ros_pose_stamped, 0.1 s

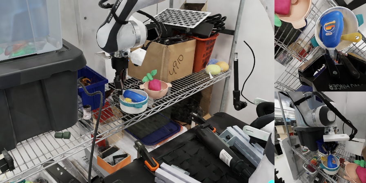R 677 1 74, 0 0 -100, -72 69 0, 21. Camera -100 467 555, 72 -51 -47, -58 -81 0
pose: {position: {x: 0.6767, y: 0.0013, z: 0.0737}, orientation: {x: -0.393, y: 0.920, z: 0.001, w: 0.003}}
gripper: {position: 0.0213}

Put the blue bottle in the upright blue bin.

pose: {position: {x: 0.6712, y: 0.0018, z: 0.0871}, orientation: {x: -0.390, y: 0.921, z: 0.000, w: -0.001}}
gripper: {position: 0.0000}
